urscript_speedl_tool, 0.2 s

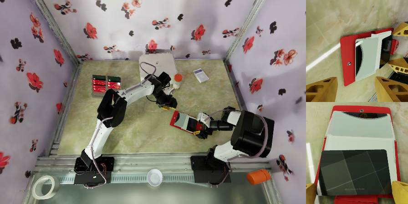R 259 832 320, -70 67 24, 31 -1 95, 84. L 109 780 411, 58 78 -25, 72 -63 -29, 41. Camera 851, 0 86 50, 100 0 0

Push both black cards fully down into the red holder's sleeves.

speedl(in_tool([0.016, 0.005, -0.012, -0.06, -0.11, 0.07]), a=5) # right
rq_move(42) # right
speedl(in_tool([0.003, 0.000, 0.077, 0.27, -0.03, 0.03]), a=5) # left
rq_move(145) # left
